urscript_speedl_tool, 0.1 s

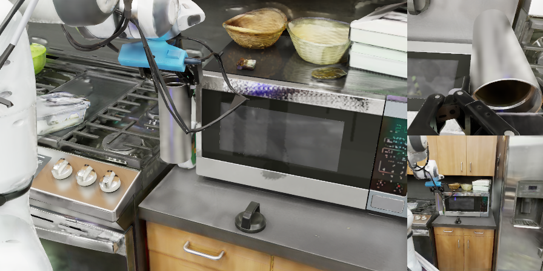R -66 475 1090, 11 95 30, -95 1 32, 75. Camera 780, 0 47 88, 100 0 0

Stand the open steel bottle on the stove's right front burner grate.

speedl(in_tool([-0.006, 0.035, 0.002, 0.00, 0.00, 0.00]), a=5)
rq_move(155)
